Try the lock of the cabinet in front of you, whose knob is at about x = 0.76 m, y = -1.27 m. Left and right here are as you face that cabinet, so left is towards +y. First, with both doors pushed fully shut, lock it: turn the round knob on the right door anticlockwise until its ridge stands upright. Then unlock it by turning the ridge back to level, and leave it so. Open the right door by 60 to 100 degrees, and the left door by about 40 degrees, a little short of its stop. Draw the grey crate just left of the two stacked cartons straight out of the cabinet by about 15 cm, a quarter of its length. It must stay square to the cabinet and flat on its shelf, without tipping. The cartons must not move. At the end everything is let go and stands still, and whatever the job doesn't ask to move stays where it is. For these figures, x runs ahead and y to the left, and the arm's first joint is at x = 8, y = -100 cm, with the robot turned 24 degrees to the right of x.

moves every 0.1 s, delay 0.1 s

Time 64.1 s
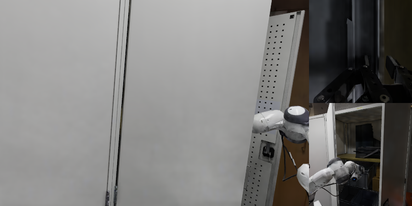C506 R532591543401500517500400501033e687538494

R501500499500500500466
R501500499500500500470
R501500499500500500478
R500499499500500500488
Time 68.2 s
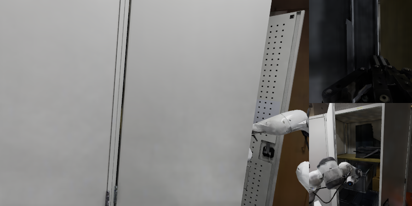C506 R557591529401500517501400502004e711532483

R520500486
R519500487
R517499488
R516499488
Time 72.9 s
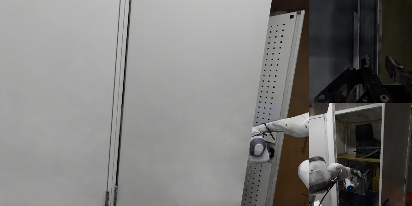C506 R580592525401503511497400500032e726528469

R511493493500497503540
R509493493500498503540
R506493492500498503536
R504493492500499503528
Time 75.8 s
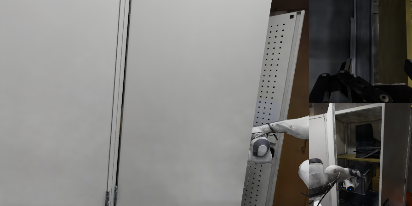C506 R583590523400501508499400500087e731530467

done
